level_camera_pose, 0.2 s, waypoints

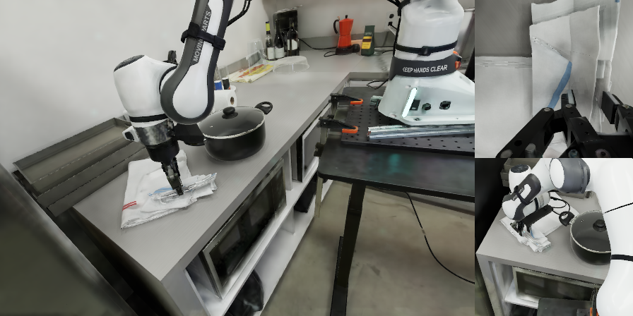R -235 401 492, 0 100 0, 34 0 -94, 32. Camera 459, -9 55 83, 99 17 0
R441600373500600500534500406032

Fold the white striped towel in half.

R442597373500600500534500406047
